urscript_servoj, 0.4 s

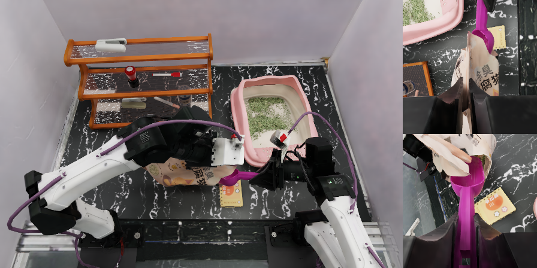R joints 6 37 29 -34 -63 -6, 136 -142 171, 24 92 -32, 79 -38 -48, 20. L joints -64 83 95 -60 7 34, 148 -12 283, 18 -66 -73, -95 8 -30, 6. Camera -166 10 934, 51 1 -86, 0 -100 -1
servoj([0.1123, 0.6404, 0.5053, -0.5908, -1.0967, -0.1104]) # right
rq_move(195) # right
servoj([-1.1211, 1.4432, 1.6623, -1.0541, 0.1289, 0.6008]) # left
rq_move(237) # left

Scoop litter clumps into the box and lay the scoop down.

servoj([0.1165, 0.6324, 0.5010, -0.6020, -1.0913, -0.1041]) # right
rq_move(255) # right
rq_move(255) # left
